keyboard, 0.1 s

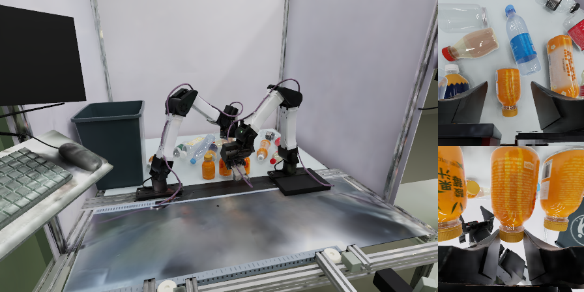R 25 488 1126, -36 58 73, -89 2 -45, 39. L 80 495 1369, 29 50 82, 95 -9 -28, 81. Camera 608, -1 37 93, 100 2 0

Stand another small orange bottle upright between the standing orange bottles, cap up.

R> x39 L> x1
